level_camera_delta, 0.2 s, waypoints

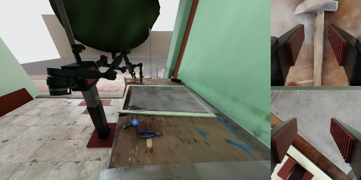R -19 368 999, 32 92 24, 60 0 -80, 50. L 123 637 1434, 8 100 -1, -28 1 -96, 36. Camera 674, 0 50 87, 100 0 0

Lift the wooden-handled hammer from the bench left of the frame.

R500500500500500500502 L500514500500500501502
